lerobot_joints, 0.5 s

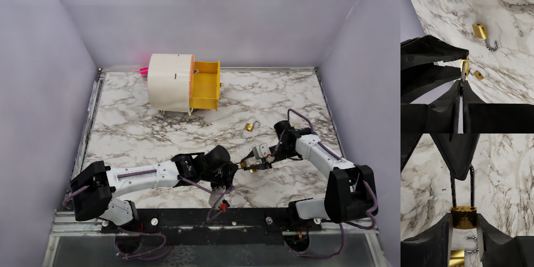R joints 10 79 45 -57 -66 -108, 186 -127 116, -17 91 -39, 93 28 25, 30. L joints -68 83 55 -16 12 109, 156 -82 146, 7 -72 -69, 6 69 -72, 4. Camera -154 49 962, 49 -1 -87, -1 -100 0
{"right_j1.pos": 9.7, "right_j2.pos": 79.0, "right_j3.pos": 45.1, "right_j4.pos": -57.3, "right_j5.pos": -66.4, "right_j6.pos": -107.8, "right_grip.pos": 33, "left_j1.pos": -68.3, "left_j2.pos": 83.3, "left_j3.pos": 54.6, "left_j4.pos": -15.9, "left_j5.pos": 11.9, "left_j6.pos": 108.5, "left_grip.pos": 5}

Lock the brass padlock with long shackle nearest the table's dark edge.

{"right_j1.pos": 10.4, "right_j2.pos": 79.1, "right_j3.pos": 46.1, "right_j4.pos": -60.8, "right_j5.pos": -73.8, "right_j6.pos": -109.8, "right_grip.pos": 0, "left_j1.pos": -68.0, "left_j2.pos": 87.1, "left_j3.pos": 55.4, "left_j4.pos": -12.5, "left_j5.pos": 12.1, "left_j6.pos": 107.2, "left_grip.pos": 0}
